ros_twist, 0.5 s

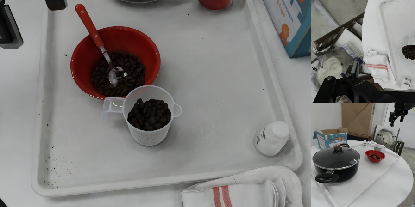R 540 -176 296, 16 -45 -88, 18 89 -42, 88. Camera 665 -385 551, -1 45 -89, 100 4 1

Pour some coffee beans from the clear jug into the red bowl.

twist: {linear: {x: -0.011, y: 0.030, z: -0.187}, angular: {x: 0.45, y: -0.19, z: 0.21}}
gripper: {position: 0.088}
